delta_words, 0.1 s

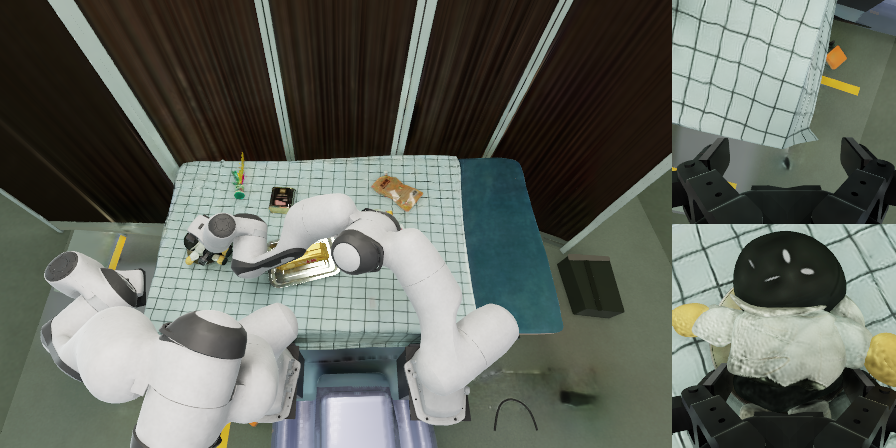R -450 1175 539, -39 90 20, 46 0 89, 85. L -568 1018 282, 0 100 0, 25 0 -97, 85. Camera 1208, -2 88 47, 100 2 0

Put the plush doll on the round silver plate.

R right 7 up 17 near 4 tipaway 0 open 1 L tipaway 0
